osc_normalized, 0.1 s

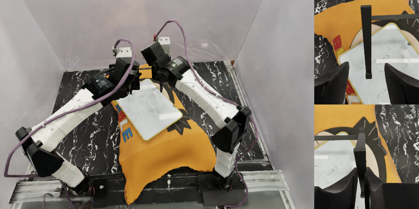R 395 -59 316, 83 0 -56, 0 -100 0, 10. L 356 81 318, 88 2 -47, 1 -100 -2, 51. Camera -166 -36 882, 57 0 -82, -4 -100 -3

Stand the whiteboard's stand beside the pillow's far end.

[0.000, 0.000, 0.000, 0.000, 0.000, 0.000, 1.00, 0.015, -0.005, -0.008, 0.000, 0.000, 0.000, -0.13]
